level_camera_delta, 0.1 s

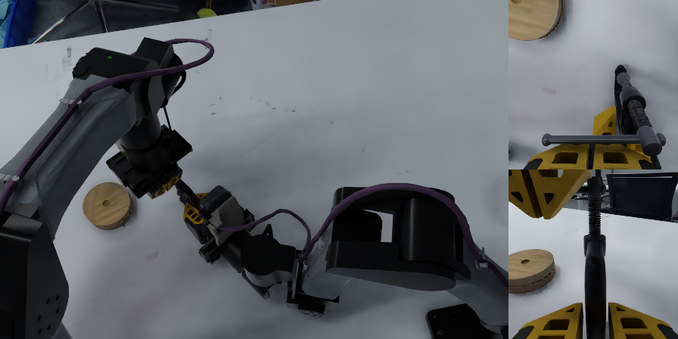R -96 750 309, -69 7 72, 72 0 69, 13. L -140 684 313, 4 100 -8, 74 2 67, 0. Camera 806, 0 90 44, 100 0 0

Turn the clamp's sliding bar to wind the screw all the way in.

R500509495498496498487 L476505526496489499500
